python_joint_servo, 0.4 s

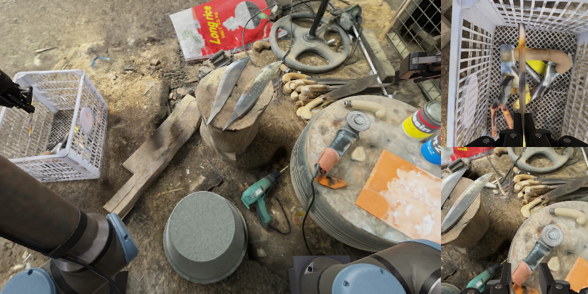R joints -73 -54 -111 -78 83 16, 370 -391 643, 48 0 -88, -2 -100 0, 31. L joints -49 -109 -102 -60 85 -151, 528 582 318, 1 -7 -100, -20 98 -7, 5. Camera 62 -33 982, 44 -1 -90, -1 -100 1
right.servo_j([-1.271, -0.936, -1.944, -1.369, 1.448, 0.281])
right.gripper.move(0.031)
left.servo_j([-0.856, -1.903, -1.789, -1.045, 1.488, -2.633])
left.gripper.move(0.005)

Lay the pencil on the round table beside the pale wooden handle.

right.gripper.move(0.032)
left.servo_j([-1.074, -1.891, -1.738, -1.168, 1.303, -2.674])
left.gripper.move(0.000)
